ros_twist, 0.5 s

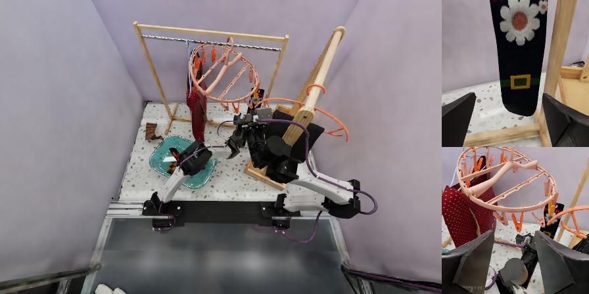R 240 -85 479, 97 18 13, 18 -98 1, 51. L 473 -148 197, 93 -30 21, -30 -95 -3, 86. Camera -169 8 973, 49 0 -87, 1 -100 1

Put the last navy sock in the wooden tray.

right_twist: {linear: {x: 0.000, y: 0.000, z: 0.000}, angular: {x: 0.00, y: 0.00, z: 0.00}}
right_gripper: {position: 0.052}
left_twist: {linear: {x: 0.000, y: 0.000, z: -0.001}, angular: {x: 0.00, y: 0.00, z: 0.00}}
left_gripper: {position: 0.087}
